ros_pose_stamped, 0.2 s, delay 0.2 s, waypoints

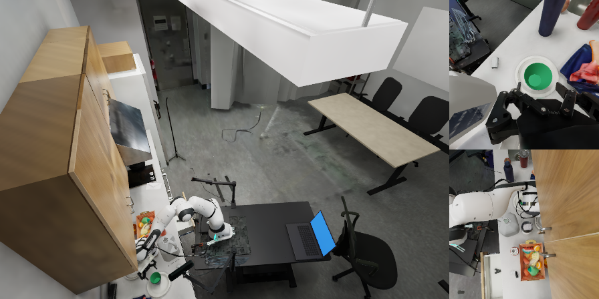R 503 370 107, -46 32 -83, 59 80 -2, 88. Camera -3 1060 2001, -6 -74 -67, -100 8 0
pose: {position: {x: 0.5033, y: 0.3700, z: 0.1072}, orientation: {x: -0.301, y: -0.908, z: -0.084, w: 0.280}}
gripper: {position: 0.0884}

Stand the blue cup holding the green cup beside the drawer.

pose: {position: {x: 0.4914, y: 0.3836, z: 0.0808}, orientation: {x: -0.305, y: -0.906, z: -0.091, w: 0.278}}
gripper: {position: 0.0885}
